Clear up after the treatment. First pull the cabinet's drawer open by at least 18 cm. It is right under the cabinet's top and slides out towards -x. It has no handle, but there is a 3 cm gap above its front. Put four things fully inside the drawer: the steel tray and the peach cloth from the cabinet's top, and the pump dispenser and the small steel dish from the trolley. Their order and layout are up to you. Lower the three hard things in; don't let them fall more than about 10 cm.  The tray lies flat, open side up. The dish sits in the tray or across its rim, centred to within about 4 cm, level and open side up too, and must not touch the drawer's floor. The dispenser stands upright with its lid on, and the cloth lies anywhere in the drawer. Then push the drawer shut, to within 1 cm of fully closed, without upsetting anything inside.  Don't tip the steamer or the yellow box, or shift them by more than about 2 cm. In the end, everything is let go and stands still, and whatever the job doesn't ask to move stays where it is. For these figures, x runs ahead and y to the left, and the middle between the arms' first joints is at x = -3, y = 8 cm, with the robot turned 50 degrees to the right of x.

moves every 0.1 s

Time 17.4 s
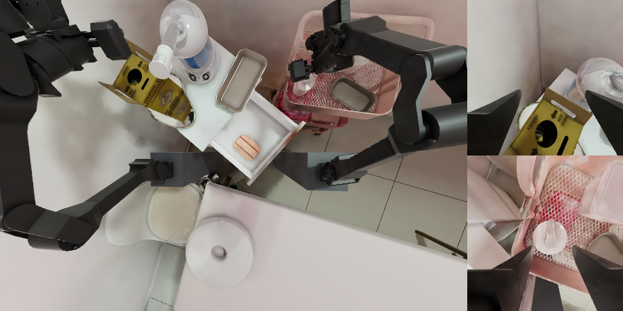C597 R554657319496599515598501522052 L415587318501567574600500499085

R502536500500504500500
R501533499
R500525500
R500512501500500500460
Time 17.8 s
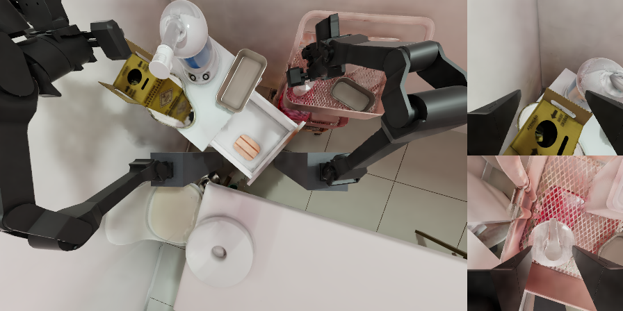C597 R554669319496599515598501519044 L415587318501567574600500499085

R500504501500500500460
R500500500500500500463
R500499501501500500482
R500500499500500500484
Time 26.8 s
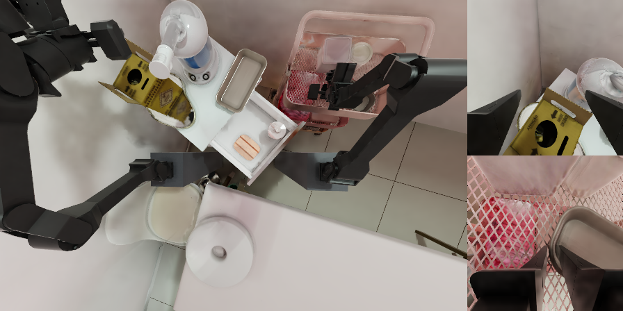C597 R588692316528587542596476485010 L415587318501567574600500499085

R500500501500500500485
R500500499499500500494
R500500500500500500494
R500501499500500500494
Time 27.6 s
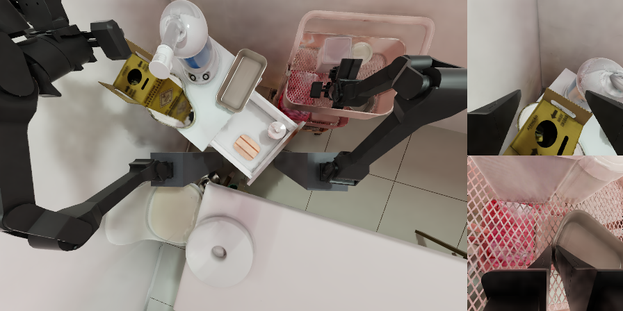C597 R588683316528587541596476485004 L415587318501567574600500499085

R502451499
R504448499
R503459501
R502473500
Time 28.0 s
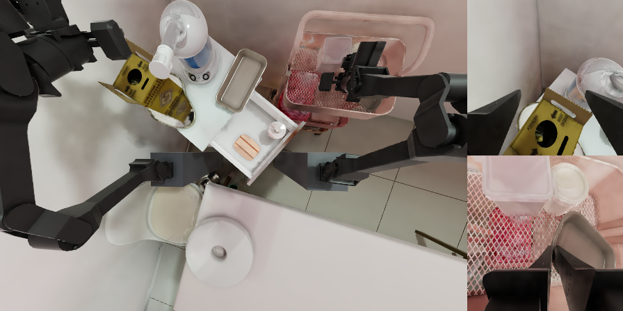C597 R589666316528587541596476485004 L415587318501567574600500499085

R501487500
R500495501
R501498501
R500498501
R500499501
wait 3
R500492500
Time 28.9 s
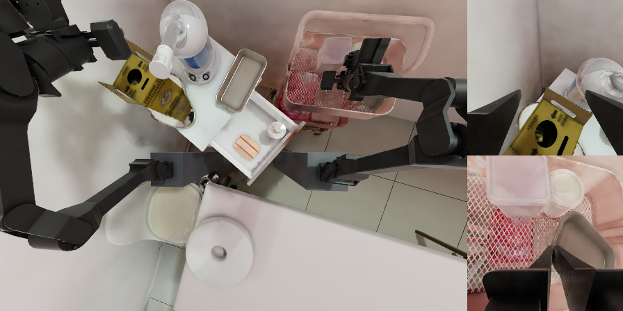C597 R589663316528587541596476485004 L415587318501567574600500499085

R500484500
R499467500
R497454499500499500496
R483454497501491498496
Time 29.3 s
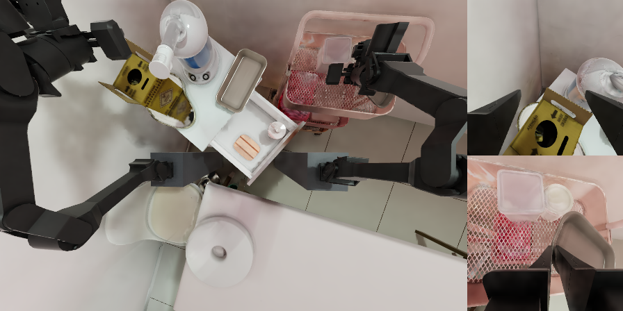C597 R588650315527587542596476487004 L415587318501567574600500499085

R470463493501484497496
R454468489501475496496
R445468487501471495496
R439472485502468494496
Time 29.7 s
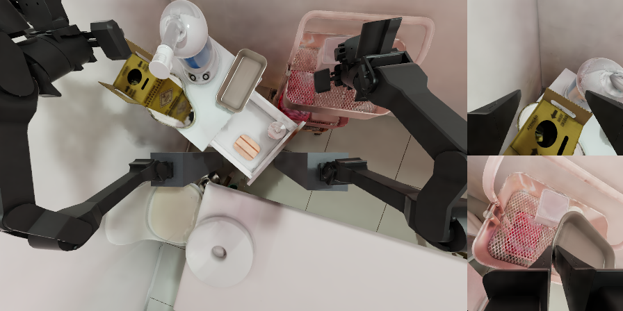C597 R569636311516585551593471521004 L415587318501567574600500499085

R437475485503468494496
R436481484503468495496
R434485484503467495496
R433489485504467495496
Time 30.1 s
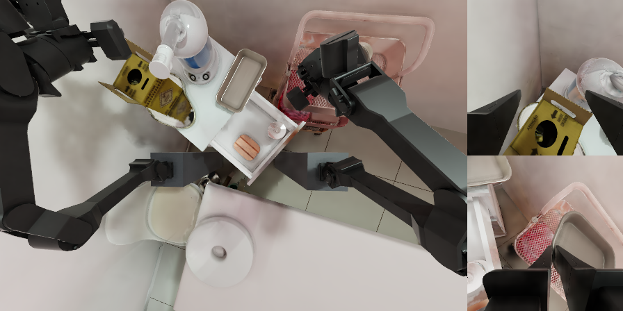C597 R544629305497582557573463558004 L415587318501567574600500499085

R433493484504467495496
R433497483504468495496
R432501483504469496496
R433505482505471496496
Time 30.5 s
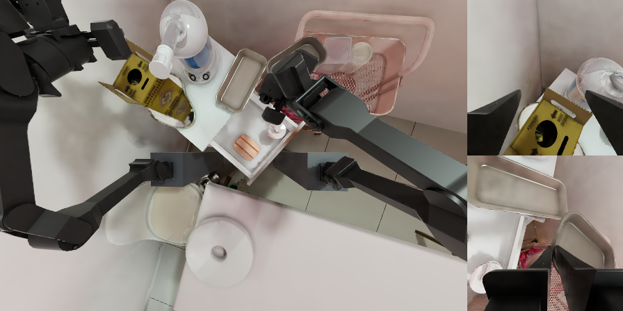C597 R517629299477580555538455581004 L415587318501567574600500499085

R434510481505472496496
R437513481505474497496
R440516481505476498496
R454521488504483498496
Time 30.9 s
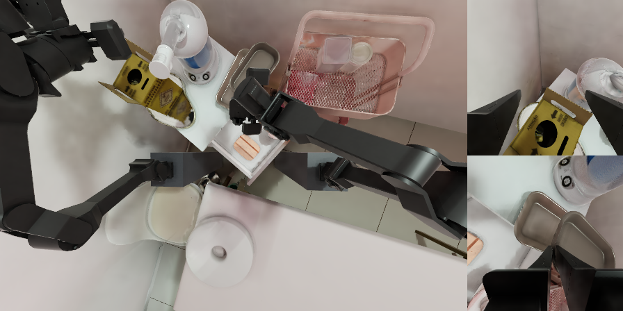C597 R493635292461578549506449586004 L415587318501567574600500499085

R466524496502489499496
R482528503501496500496
R490530504
R497525502
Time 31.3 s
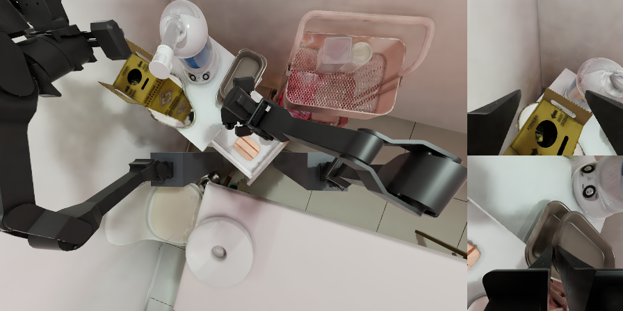C597 R486647292459578548501448585004 L415587318501567574600500499085

R499517501
R499507500500500500514
R500502500500500500511
R501502500500500499510
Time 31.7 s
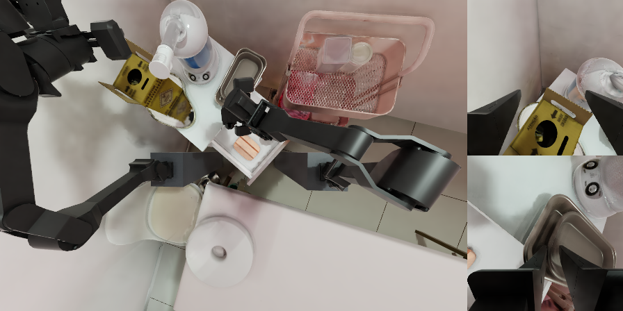C597 R485648293458576549502446584015 L415587318501567574600500499085

R501503498
R501502499
R501503498
R501503499
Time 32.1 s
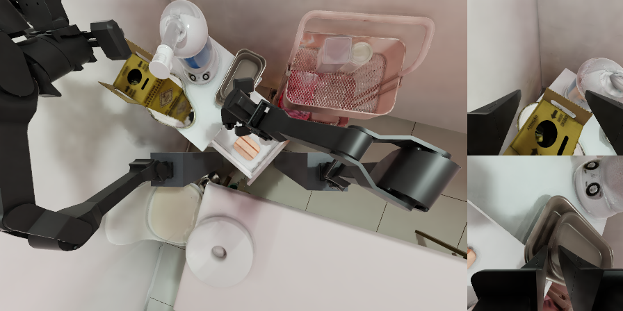C597 R485648293459577549501446584014 L415587318501567574600500499085

R500502499
R501502499
hold
hold
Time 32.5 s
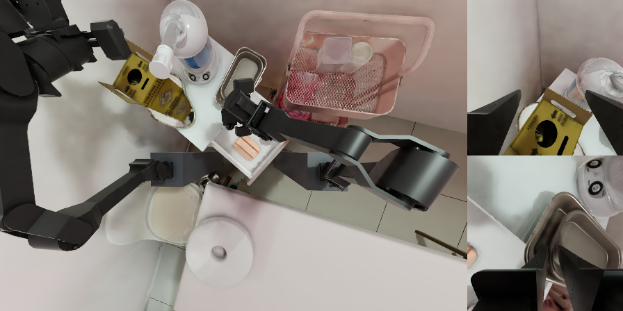C597 R486649293459577549501447585014 L415587318501567574600500499085

hold
hold
hold
R503494497
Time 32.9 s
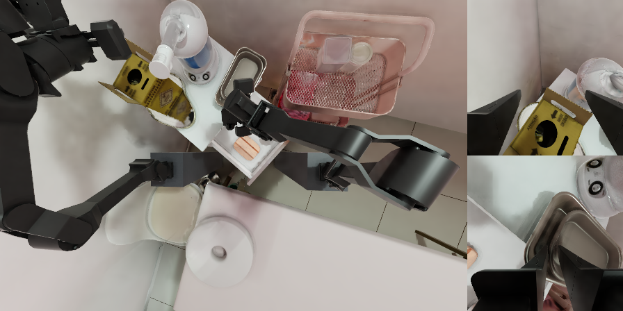C597 R486649292459577549500447585014 L415587318501567574600500499085

R507488492
R511481494500494497514
R513475497502488493514
R518469504504476486505
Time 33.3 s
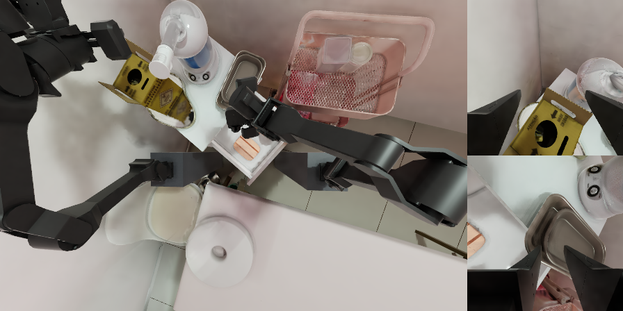C597 R491642290460581543486448584029 L415587318501567574600500499085

R521467509505468480500
R525473516506465481500
R528482518504466482500
R526493524504469487500
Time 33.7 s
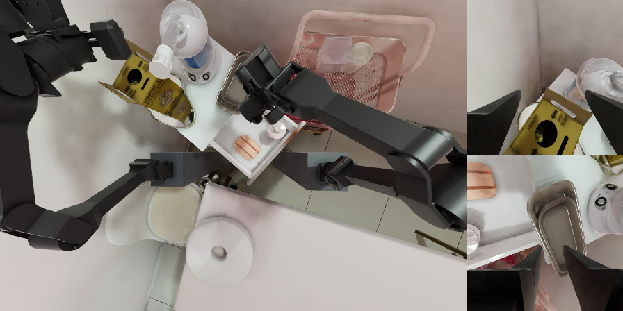C597 R502634296465589529437455563027 L415587318501567574600500499085

R523500525503471490500
R516503520502479494500
R509501514502487496500
R503500507501494499500
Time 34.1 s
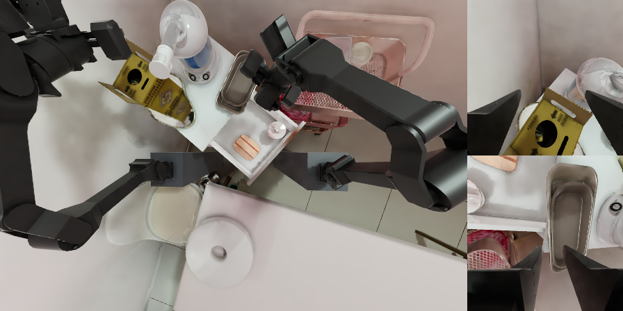C597 R508635303466592521419460544027 L415587318501567574600500499085

R500498504
R499497501
R499497502
R499497502
R499497502
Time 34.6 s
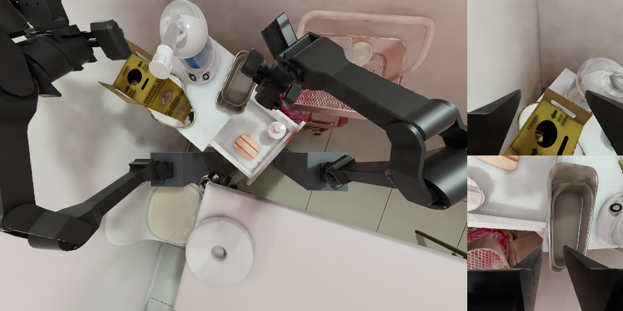C597 R508635303465592521419460543027 L415587318501567574600500499085

hold
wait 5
R496505501
R494510503500499499500
R489521505500498499500
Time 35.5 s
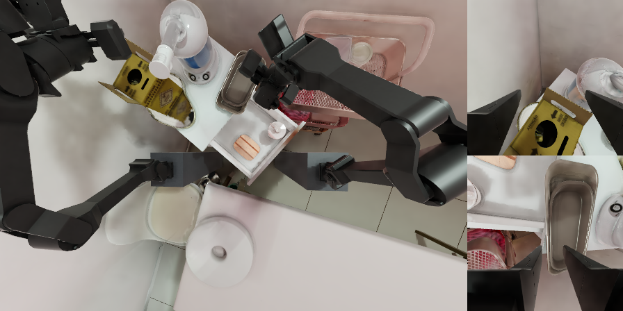C597 R506637304465591521419460542027 L415587318501567574600500499085

R486527506499497500500
R486527505
R489523505
R491519503
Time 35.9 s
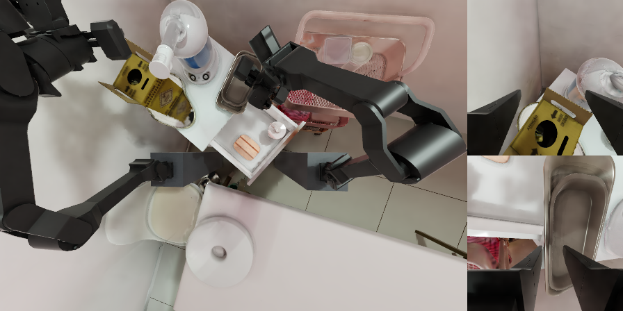C597 R501647307465591520418459540027 L415587318501567574600500499085

R494516503
R497509501500499500472
R499503500500499500472
R500500500501500499487
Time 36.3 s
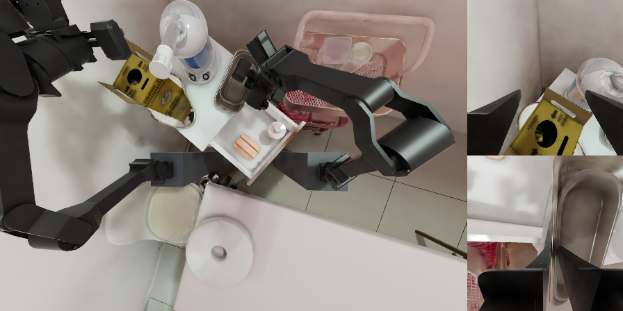C597 R500650307464591520418459540008 L415587318501567574600500499085

R500502499500500499492
R501501499499500500492
R500501499499500500492
R501493499
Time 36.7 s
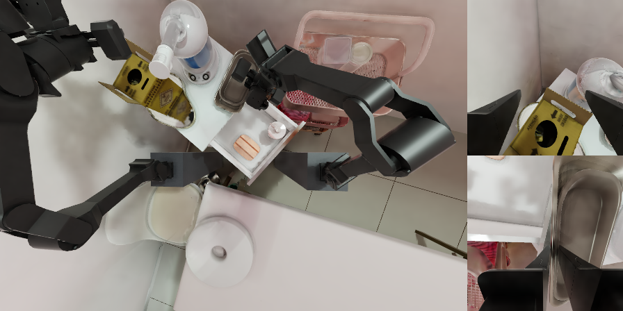C597 R500650307464591520418459540008 L415587318501567574600500499085

R502485499
R507472496
R511462495
R511466495
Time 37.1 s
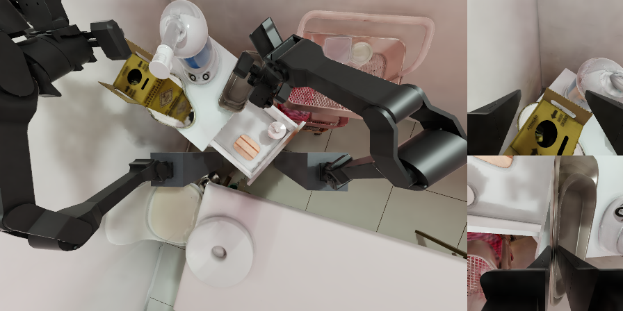C597 R503639306466592519418461541006 L415587318501567574600500499085

R508475496
R505487498
R501495500
hold
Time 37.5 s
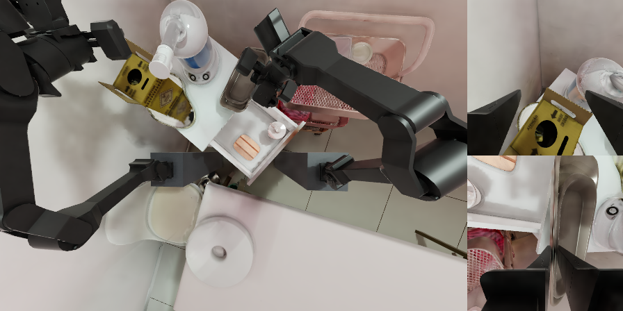C597 R505635305465592519418461541006 L415587318501567574600500499085

hold
R499497500
R499497500
R499498500
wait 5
R501501493
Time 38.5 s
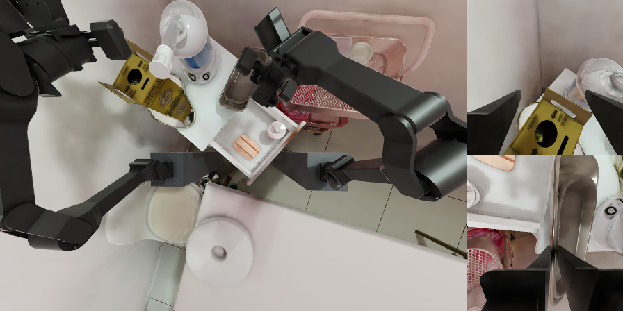C597 R505634305465592519418460540006 L415587318501567574600500499085

R500500487501502500494
R501501468500505500494
R503501455499508500494
R504501442499510500494
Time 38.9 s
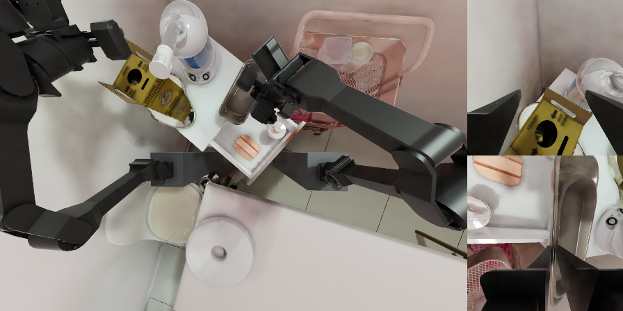C597 R505634291466592522421460546006 L415587318501567574600500499085

R505501437500511500494
R504506437499511500494
R504511440497511498494
R503525458495508495494
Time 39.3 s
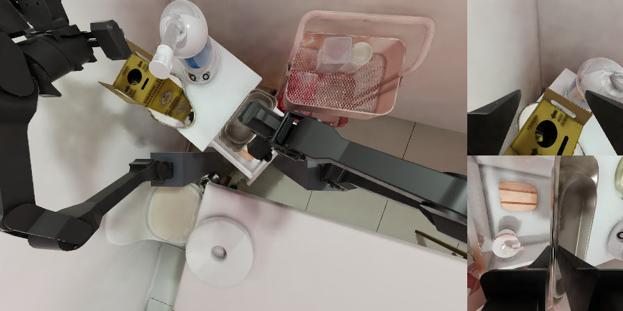C597 R506637266471593525427462558006 L415587318501567574600500499085

R502536475494505492494
R498548493494502491494
R493554502494501492494
R488560511496501496494
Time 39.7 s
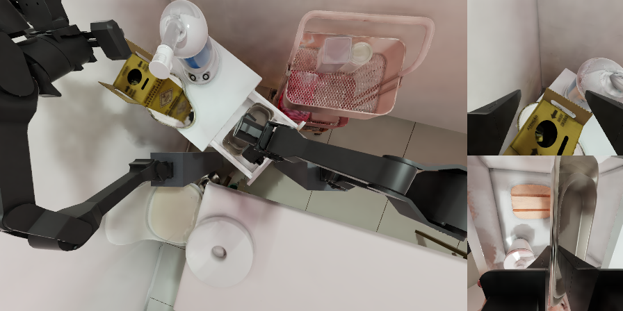C597 R505656263482597518426474563006 L415587318501567574600500499085

R483560515500500500494
R482555515503500503494
R482549514504500505494
R483541514507500508494
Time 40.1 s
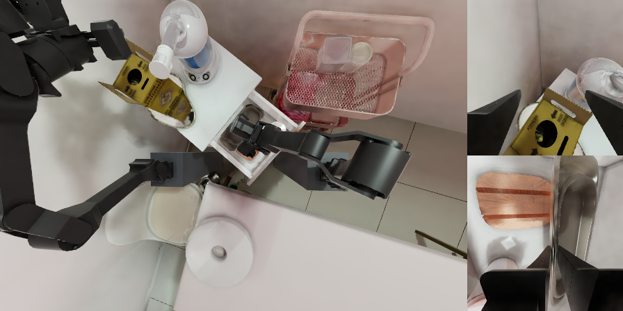C597 R497677269477595522428468561006 L415587318501567574600500499085

R484535515509500510494
R485527515510500511494
R484521514510500512494
R490518509507500507494
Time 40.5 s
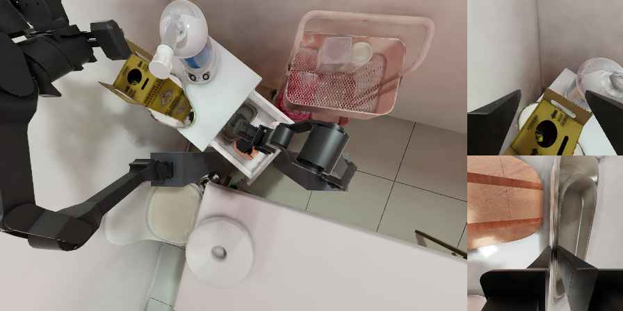C597 R491688275463586534434450556006 L415587318501567574600500499085

R495516505502501502494
R497514503
R498514501499500498494
R500509500499500498518
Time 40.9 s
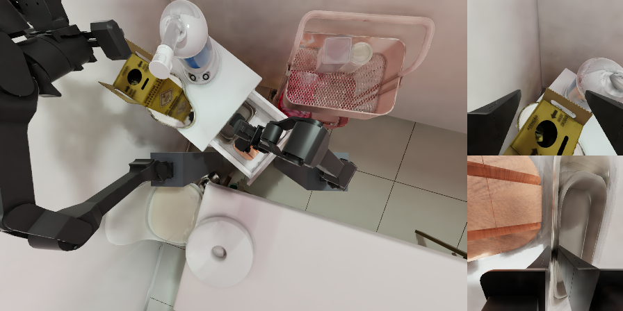C597 R489692276462586535434449555006 L415587318501567574600500499085

R502505499499500499518
R504503499499500499516
R503502499
R502502499
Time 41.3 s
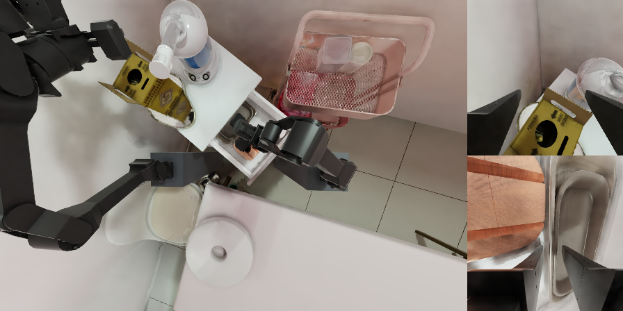C597 R490693276463586534434450556024 L415587318501567574600500499085

R502502499
hold
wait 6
R503493497
R506488495499500498500
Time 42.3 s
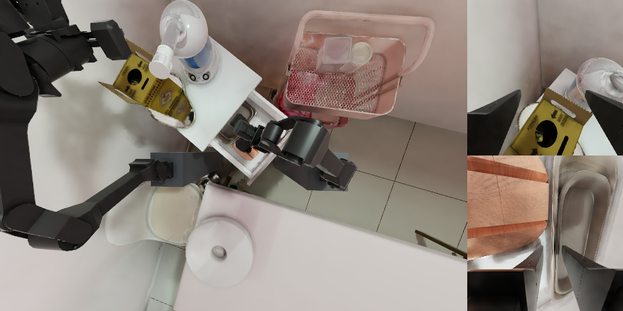C597 R491692276464587534433451556024 L415587318501567574600500499085

R510479492495500494500
R513474488492500491500
R519461484488500487500
R524453480485500483500
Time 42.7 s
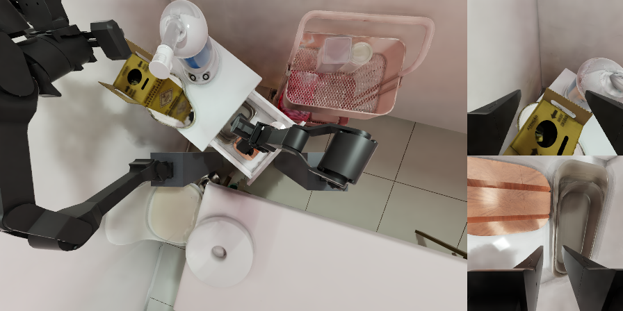C597 R497679270477595522427468561024 L415587318501567574600500499085

R520442482486500483540
R520439483486500483540
R512441489490500488540
R511447491491500490526
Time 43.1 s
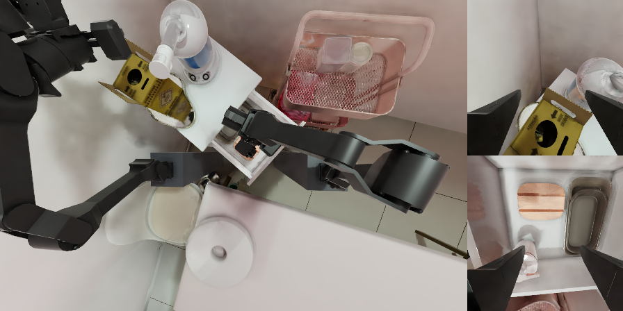C597 R503656265498600505424495564078 L415587318501567574600500499085

R506463495495500494513
R504476497497500496500
R501490499
R499496500
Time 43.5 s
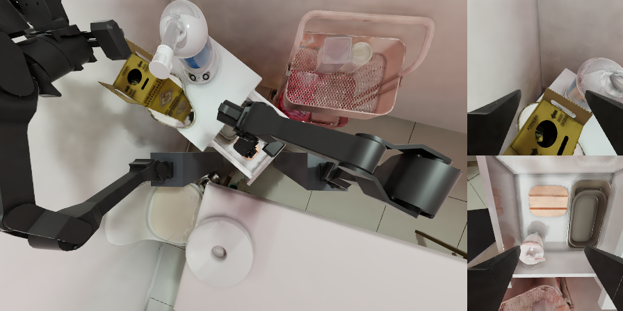C597 R505647264503600501424501565085 L415587318501567574600500499085

hold
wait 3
R503500498499504501500
R505501496499508502500
R512504490499519504500
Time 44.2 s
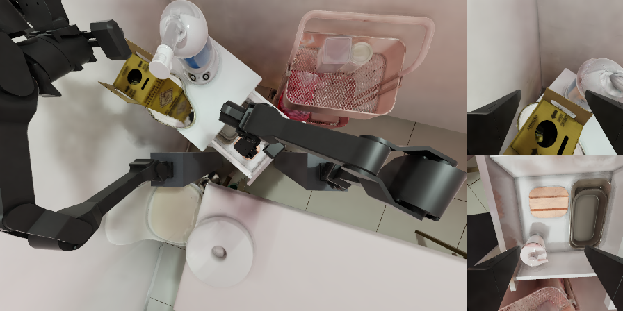C597 R506648262500600500429500571085 L415587318501567574600500499085

R517505485499528507500
R525508478498542510500
R529509474498550512500
R533511472497557513500
